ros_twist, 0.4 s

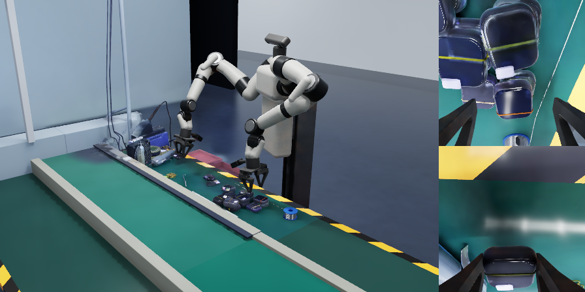R 390 -240 46, 24 10 -97, -41 91 -1, 43. L 222 294 72, -8 9 -99, -90 -44 3, 67. Camera 900 1768 842, -31 -89 -34, -94 33 0

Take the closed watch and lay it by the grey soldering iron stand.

right_twist: {linear: {x: 0.002, y: -0.008, z: -0.027}, angular: {x: 0.00, y: 0.00, z: -0.03}}
right_gripper: {position: 0.000}
left_twist: {linear: {x: -0.013, y: 0.024, z: -0.005}, angular: {x: 0.10, y: 0.01, z: 0.06}}
left_gripper: {position: 0.068}
